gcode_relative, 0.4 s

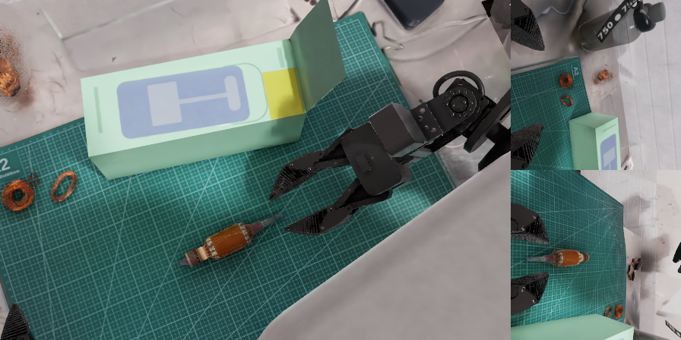R 264 -15 69, -9 86 -50, 100 10 0, 39. L 266 341 184, 78 -21 -59, -27 -96 -1, 92. Camera 152 64 826, 23 -8 -97, -33 -94 0

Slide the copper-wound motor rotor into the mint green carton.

T1 G91 G1 X0.0 Y15.5 Z-21.1 A0.0 B0.0 C0.4 S39.2
